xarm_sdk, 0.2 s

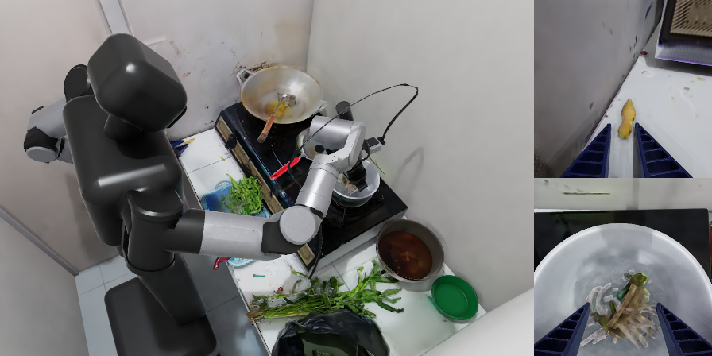R 568 -174 197, 43 1 -90, 2 -100 -1, 69. L 183 383 7, 89 35 -28, 36 -93 0, 26. Camera 47 -612 1081, 27 52 -81, 89 -46 0
right.set_servo_cartesian([567.6, -174.0, 197.0, -179.5, -25.7, 0.8])
right.set_gripper_position(568)
left.set_servo_cartesian([182.5, 383.4, 6.7, 179.4, -73.8, 21.9])
left.set_gripper_position(215)

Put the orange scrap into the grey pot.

right.set_servo_cartesian([572.6, -174.4, 179.4, -179.9, -26.2, 0.5])
right.set_gripper_position(523)
left.set_servo_cartesian([181.7, 381.8, 5.6, 179.2, -73.8, 22.0])
left.set_gripper_position(110)
